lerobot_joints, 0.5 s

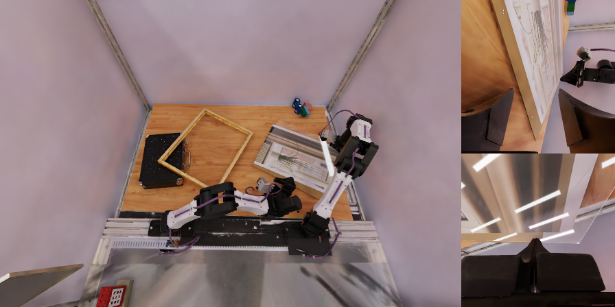R joints -29 136 115 -70 -1 -92, 384 -557 23, 0 2 -100, 89 -46 -1, 0. L joints -82 135 90 -1 -62 -117, 208 -233 51, 92 -21 -34, 26 -34 90, 68. Camera -167 14 959, 51 2 -86, 1 -100 -2
{"right_j1.pos": -29.0, "right_j2.pos": 135.8, "right_j3.pos": 115.1, "right_j4.pos": -70.1, "right_j5.pos": -1.3, "right_j6.pos": -91.6, "right_grip.pos": 0, "left_j1.pos": -82.3, "left_j2.pos": 135.5, "left_j3.pos": 90.1, "left_j4.pos": -1.0, "left_j5.pos": -61.9, "left_j6.pos": -116.6, "left_grip.pos": 73}

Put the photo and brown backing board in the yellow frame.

{"right_j1.pos": -29.5, "right_j2.pos": 139.4, "right_j3.pos": 114.7, "right_j4.pos": -69.7, "right_j5.pos": -1.3, "right_j6.pos": -92.1, "right_grip.pos": 0, "left_j1.pos": -81.8, "left_j2.pos": 137.3, "left_j3.pos": 90.4, "left_j4.pos": 1.9, "left_j5.pos": -61.5, "left_j6.pos": -115.9, "left_grip.pos": 72}
